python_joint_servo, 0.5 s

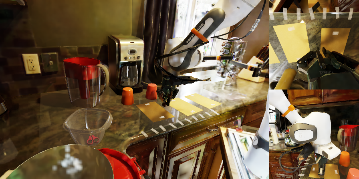R joints -4 -1 -20 -147 2 148 18, 416 -177 33, 2 3 -100, 69 72 3, 18. Camera 326 593 416, 31 -87 -37, -94 -35 4
arm.servo_j([-0.065, -0.013, -0.346, -2.562, 0.031, 2.581, 0.314])
arm.gripper.move(0.018)

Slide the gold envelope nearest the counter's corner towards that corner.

arm.servo_j([-0.067, 0.058, -0.346, -2.541, 0.088, 2.634, 0.262])
